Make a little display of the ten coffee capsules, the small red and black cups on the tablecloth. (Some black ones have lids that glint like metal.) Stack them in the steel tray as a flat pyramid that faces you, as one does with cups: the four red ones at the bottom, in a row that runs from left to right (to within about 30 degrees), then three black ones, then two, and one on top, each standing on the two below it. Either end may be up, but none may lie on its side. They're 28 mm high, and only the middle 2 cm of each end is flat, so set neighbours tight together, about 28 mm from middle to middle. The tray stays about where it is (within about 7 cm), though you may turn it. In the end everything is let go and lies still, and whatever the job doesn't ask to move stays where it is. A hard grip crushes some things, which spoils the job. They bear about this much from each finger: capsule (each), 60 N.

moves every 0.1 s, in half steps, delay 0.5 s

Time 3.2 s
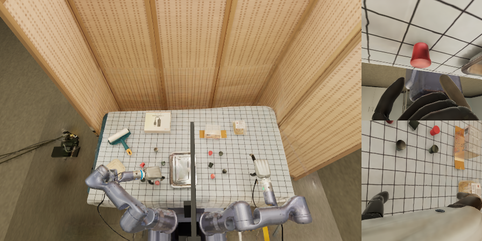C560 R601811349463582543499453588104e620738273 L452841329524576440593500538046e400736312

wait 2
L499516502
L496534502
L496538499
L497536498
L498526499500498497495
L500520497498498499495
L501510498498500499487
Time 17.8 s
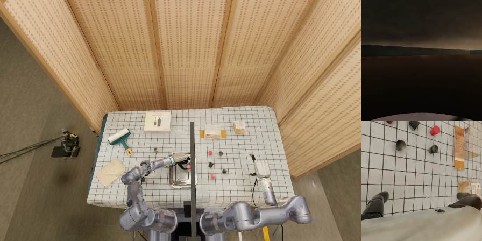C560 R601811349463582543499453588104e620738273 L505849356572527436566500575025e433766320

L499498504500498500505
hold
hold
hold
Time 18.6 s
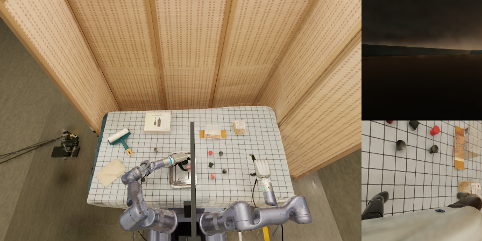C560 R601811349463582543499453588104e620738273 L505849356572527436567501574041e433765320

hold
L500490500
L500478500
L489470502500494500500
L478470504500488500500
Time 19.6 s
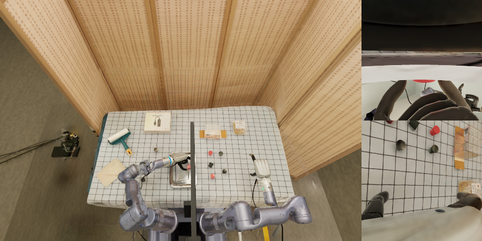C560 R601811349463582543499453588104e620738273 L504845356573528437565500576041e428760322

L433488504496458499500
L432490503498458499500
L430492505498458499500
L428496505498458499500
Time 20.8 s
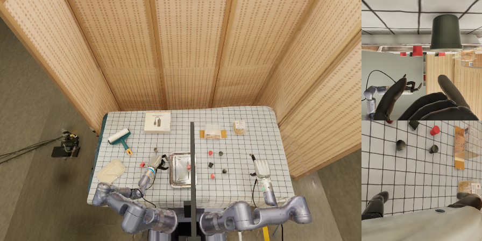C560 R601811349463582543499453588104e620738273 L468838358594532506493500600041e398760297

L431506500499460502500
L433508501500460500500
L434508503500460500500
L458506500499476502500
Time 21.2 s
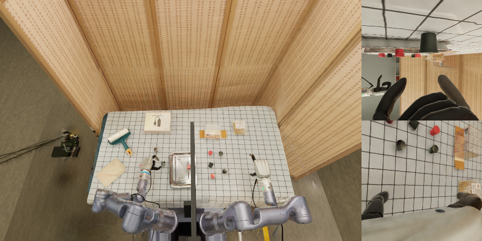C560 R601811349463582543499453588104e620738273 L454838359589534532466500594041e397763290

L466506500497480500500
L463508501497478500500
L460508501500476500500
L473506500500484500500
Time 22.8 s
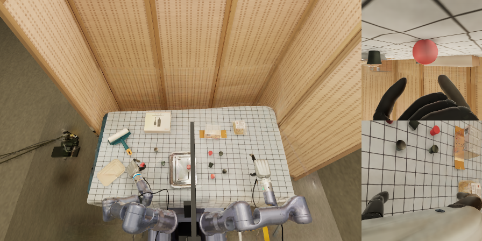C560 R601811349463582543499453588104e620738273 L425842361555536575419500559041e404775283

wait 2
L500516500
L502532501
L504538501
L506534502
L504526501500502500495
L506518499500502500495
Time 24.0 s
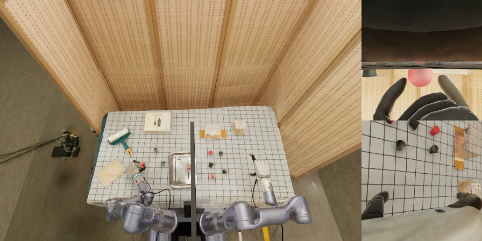C560 R601811349463582543499453588104e620738273 L424849361553536577418500557041e407778283

L500500500500500500493
L500500500500500500493
L500500500500500500493
L500494500
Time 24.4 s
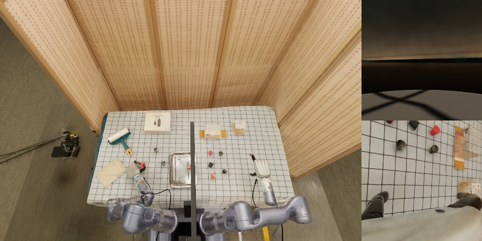C560 R601811349463582543499453588104e620738273 L424851361554536576418500557027e408779283

L500488500
L504476498496504502490
L508470499492508504490
L514468500489516509490
L520472499486524512490
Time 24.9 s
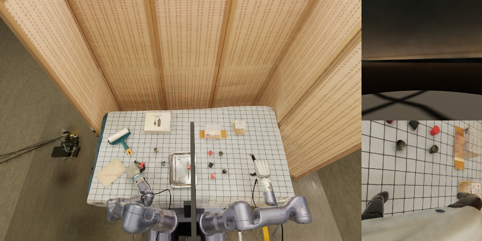C560 R601811349463582543499453588104e620738273 L424851361554536576418500558023e408779283

L524476497484528513490
L527480497482530514490
L531484498483530517490
L533486499484530518490
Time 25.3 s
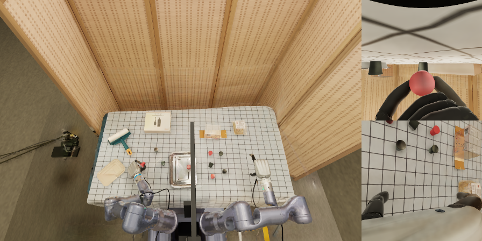C560 R601811349463582543499453588104e620738273 L426846361557541572422501562023e405775285

L534488497486528517490
L534488497486528520490
L534492497486530520490
L536492498489530519490
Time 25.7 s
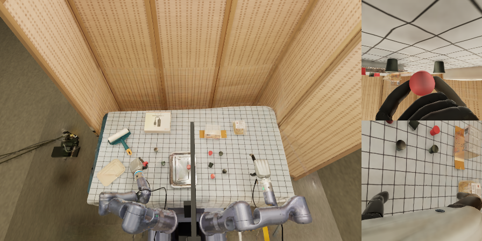C560 R601811349463582543499453588104e620738273 L432842360565554554436501576023e400768290

L534494497491530520490
L537494497491530520490
L536494498491530523490
L537496497492530521490
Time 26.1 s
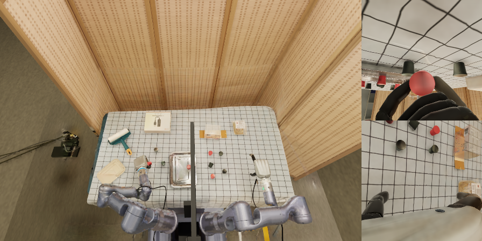C560 R601811349463582543499453588104e620738273 L439840360565568533453502588023e400762298

L537496497494530523490
L537498497495530524490
L540498496497530522490
L539500493497530522490
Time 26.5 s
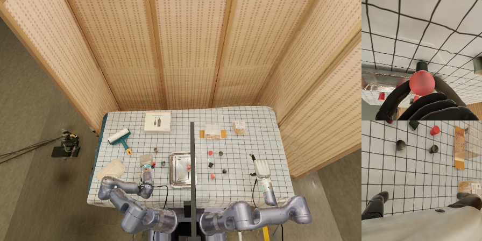C560 R601811349463582543499453588104e620738273 L446839359559580514473503596023e403758306

L538500495498530523490
L540502496501532523490
L537502497503530524490
L537502497503530524490
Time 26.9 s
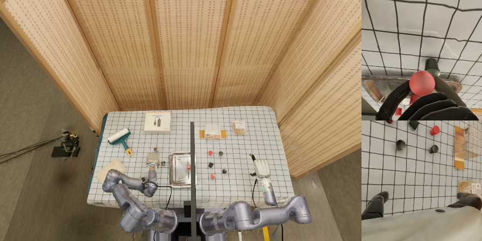C560 R601811349463582543499453588104e620738273 L453838358546589499494504600023e409756314

L540502496504530522490
L538504495505530521490
L538504495507532522490
L537504497508532523490
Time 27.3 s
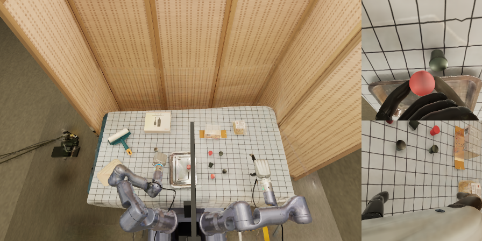C560 R601811349463582543499453588104e620738273 L460838357529595491515505599023e417755320

L537504497509530521490
L537506497511530520490
L537508497511532520490
L537508497512532518490
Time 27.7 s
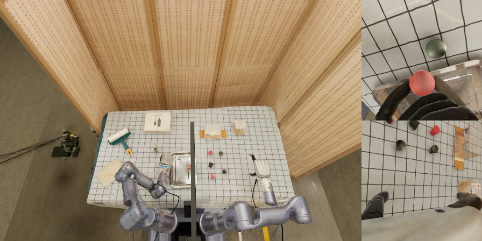C560 R601811349463582543499453588104e620738273 L467839356511599489535506593023e426756323

L524504497507518510490
L520504497507516510490
L517506500509518511490
L522508496507518510490
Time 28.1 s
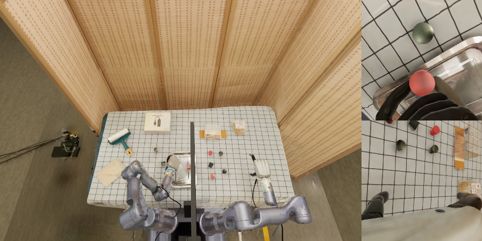C560 R601811349463582543499453588104e620738273 L474840356494600496554507584023e434757325

L514504498505512506490
L514504498505510506490
L513506499507512507490
L514506498507514507490
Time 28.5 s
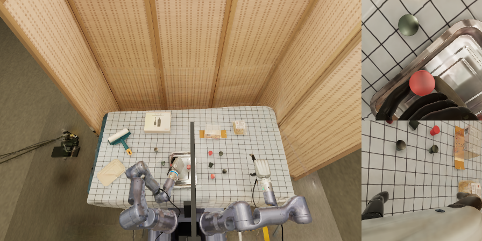C560 R601811349463582543499453588104e620738273 L478841356485599504565507576023e439759326

L513506499507514507490
L511506498504510505490
L507504497
hold
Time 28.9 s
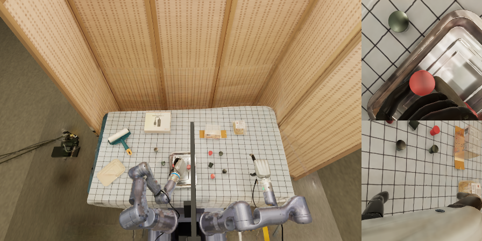C560 R601811349463582543499453588104e620738273 L481842355480597509571508570023e443760325

hold
hold
L500512500
L500522500
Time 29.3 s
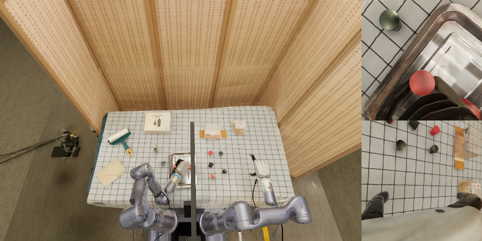C560 R601811349463582543499453588104e620738273 L483843355477596514576508565023e445762325

L498522496
L499518494500500500506
L500516497
L500516497
L498512499
L498512499
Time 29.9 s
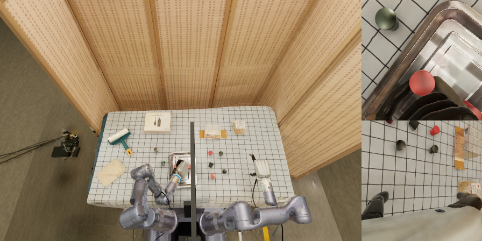C560 R601811349463582543499453588104e620738273 L484846355477596515576509564023e445763324

L498512499
L500510497498498499514
L500506497e487508494
L500504500500498500496e486508495
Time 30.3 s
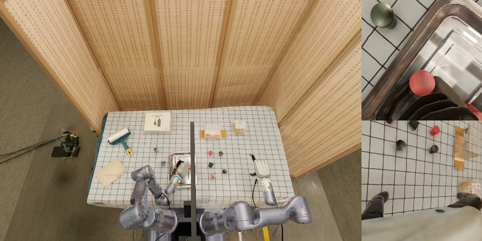C560 R601811349463582543499453588104e620738273 L484849355476596516576508564023e446765322

hold
L500500500498500499504
L498500499498500499506
L497498500500500500522
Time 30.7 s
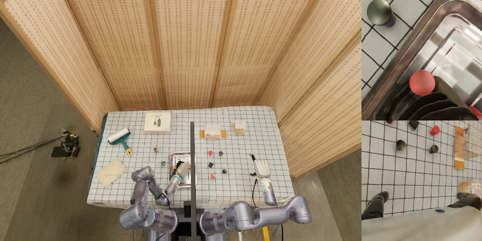C560 R601811349463582543499453588104e620738273 L484851355477596515576509564024e446766322

L500500500500500500521
L500500500500500500513
L500500500500500500505
hold
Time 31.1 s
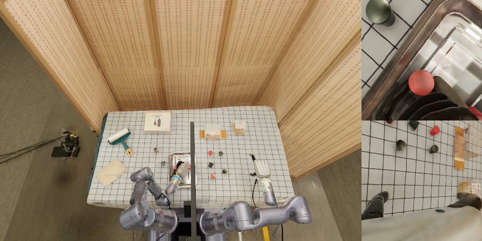C560 R601811349463582543499453588104e620738273 L484851355476596515576509564025e444767321

hold
R487504508496502499488 L500488500
R474510516493502500488 L500478500
R454514526489502502485 L494460505
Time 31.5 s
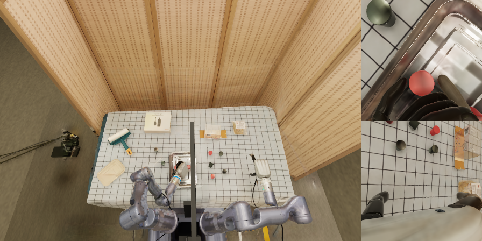C560 R601811349463582543499453588104e620738273 L484851355477596515576509564041e444767321

R448520532487504501491 L486450510501500498500
R438524535486504502487 L476440517500502497500
R438526535485506504492 L469436520498504496500
R449520527488504504500 L472446519501504496500
R451518527490504503491 L469448520500506497500
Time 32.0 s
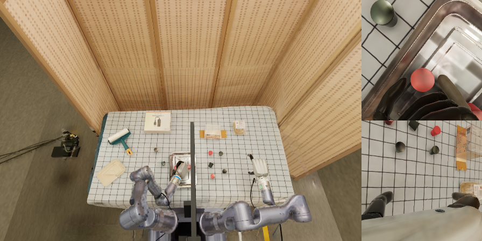C560 R598813351465584541499456590091e619738275 L484848354477596515576509564041e443765322

R453522528489504502491 L464444519498506496500
R445522529488502504500 L461440524
R448522529489504502491 L462444522500506497500
R448524529489504502490 L459444523498508496500
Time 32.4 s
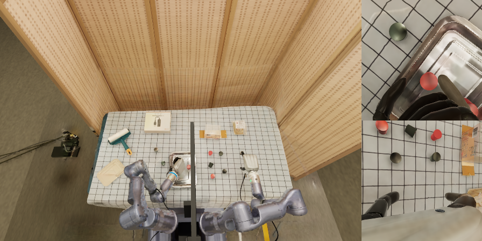C560 R587817357466588534502465594075e618740282 L479837357479597514578507563041e437754327

R448522529489504505500 L455444525500506497500
R449522530490504503492 L457446523500506497500
R449526530489504502491 L455446525500506497500
R450524529489504502500 L454448524498506499500
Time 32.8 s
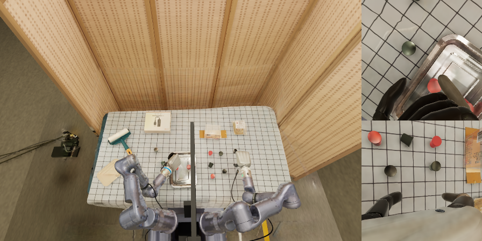C560 R578822363467590528505472596063e615744289 L472826360483598513580506560041e429741329

R452524530489504502500 L454450524498506499500
R452526530489504502500 L453448525498508499500
R453526528490502500500 L451450527500508497500
R451528527490502500500 L448452525498506499500
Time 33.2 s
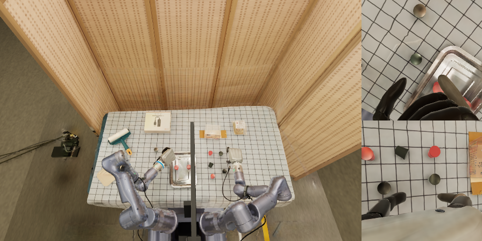C560 R568827368467592521508480598049e609749298 L464815365487598513582504557041e420724326

R451528527490504503500 L449456523498506499500
R455524525490504503500 L454460524500508500500
R471516516494502501500 L467472516500506503500
R476514513494500501500 L472480512500504503500
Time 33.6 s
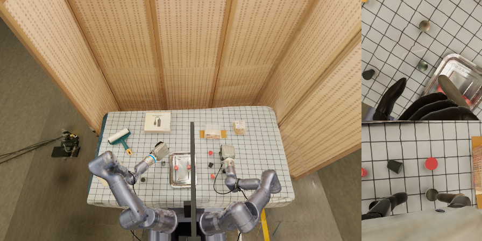C560 R559832374467593515511488599046e601753307 L455805370491599511585502553041e413708318

R480516511 L476484513498504499500
R480514511496502502500 L475486514
R484512508 L479488509500504500500
R487508508497500500500 L484490506
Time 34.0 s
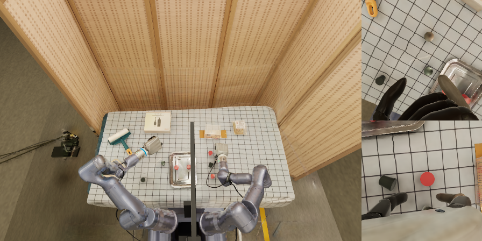C560 R551837379467594510513494599046e593756313 L447796374494599510587501550041e410699310

R488508506 L485490507
R489506505497500500500 L488492506501502498500
R489508505 L487492508
R490506507497502500500 L487494505498502499500
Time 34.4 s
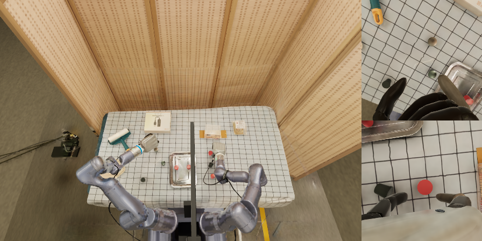C560 R547840381466594507514497599046e589757315 L442793377495599509588501548041e409697308

R492506504 L493496503
R494502501 L496496502
hold
hold
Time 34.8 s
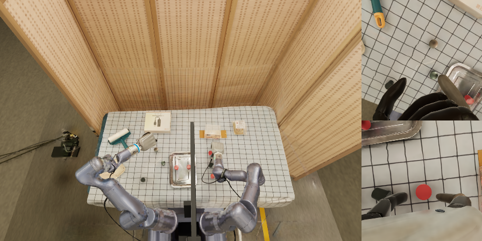C560 R545841382466594506514499599046e587757316 L439792378495599509589500546041e409696308

hold
R498514499
R498530499
R500536497
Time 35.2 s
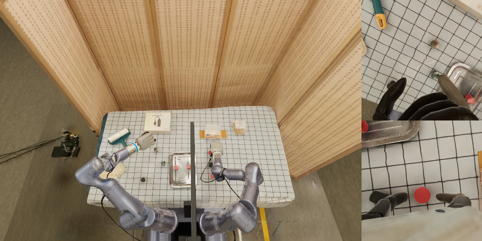C560 R544842383466594505515500599046e586758317 L438791378496600508589500546041e409696307

R501534498
R503526500500500500495
R503520500500500500495
R503510500500500500487
R500504500500500500490
